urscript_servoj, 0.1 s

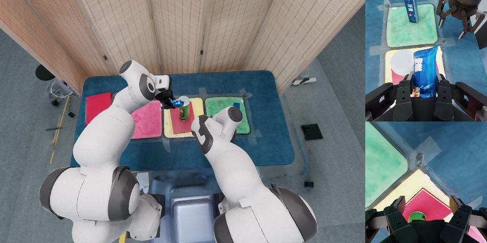R joints -40 -23 62 -157 58 147 59, 400 -107 159, 16 22 -96, -77 64 1, 72. L joints -26 -5 18 -128 -35 122 60, 503 77 297, -1 -52 -86, -100 6 -2, 33. Camera 39 36 1120, 40 0 -92, -2 -100 0
servoj([-0.6897, -0.3954, 1.0861, -2.7321, 1.0078, 2.5585, 1.0211]) # right
rq_move(39) # right
servoj([-0.4492, -0.0830, 0.3119, -2.2326, -0.6169, 2.1301, 1.0507]) # left
rq_move(156) # left

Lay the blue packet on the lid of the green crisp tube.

rq_move(40) # right
servoj([-0.4734, 0.0856, 0.2809, -2.0587, -0.6912, 2.1180, 1.0166]) # left
